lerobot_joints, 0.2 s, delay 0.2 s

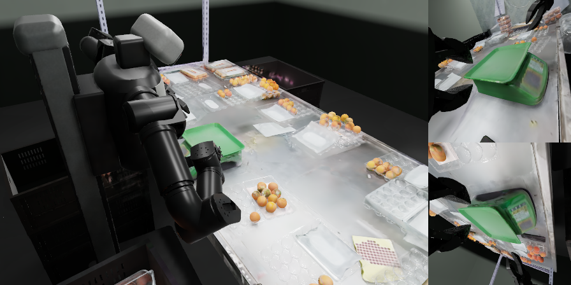R joints -3 -61 45 -140 72 -4 31, 305 -4 183, 47 70 -54, -3 62 79, 45. L joints -75 102 -104 -100 -63 -36 29, 344 377 179, 48 -68 -55, -4 62 -79, 46. Camera -179 -940 919, 39 75 -54, 89 -46 0
{"right_j1.pos": -2.8, "right_j2.pos": -60.9, "right_j3.pos": 45.3, "right_j4.pos": -140.4, "right_j5.pos": 72.0, "right_j6.pos": -4.2, "right_j7.pos": 30.9, "right_grip.pos": 48, "left_j1.pos": -75.2, "left_j2.pos": 102.2, "left_j3.pos": -104.0, "left_j4.pos": -100.2, "left_j5.pos": -62.6, "left_j6.pos": -35.6, "left_j7.pos": 29.5, "left_grip.pos": 50}

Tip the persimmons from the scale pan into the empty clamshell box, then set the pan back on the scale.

{"right_j1.pos": -2.2, "right_j2.pos": -62.6, "right_j3.pos": 44.4, "right_j4.pos": -141.9, "right_j5.pos": 71.3, "right_j6.pos": -3.7, "right_j7.pos": 30.8, "right_grip.pos": 50, "left_j1.pos": -75.7, "left_j2.pos": 103.3, "left_j3.pos": -102.9, "left_j4.pos": -100.6, "left_j5.pos": -62.9, "left_j6.pos": -36.9, "left_j7.pos": 29.6, "left_grip.pos": 50}
